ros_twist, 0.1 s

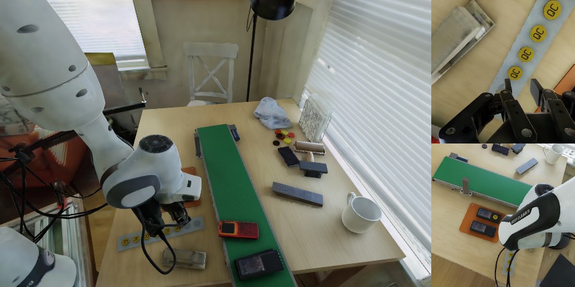R 362 -5 33, 0 -1 -100, -19 98 -1, 33. Camera 303 -359 679, 38 63 -68, 85 -53 -2

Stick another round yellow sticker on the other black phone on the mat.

twist: {linear: {x: -0.017, y: 0.007, z: -0.022}, angular: {x: 0.00, y: 0.00, z: 0.00}}
gripper: {position: 0.033}
